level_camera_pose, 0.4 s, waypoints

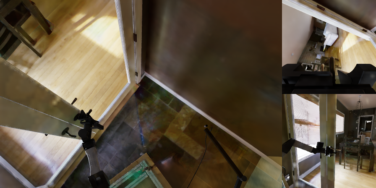R -395 1463 258, 2 15 99, 33 93 -15, 63. Camera 1663, 1 96 26, 100 -1 0
R401866315502515599533593485063

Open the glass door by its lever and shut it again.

R403864298503516599533593484061
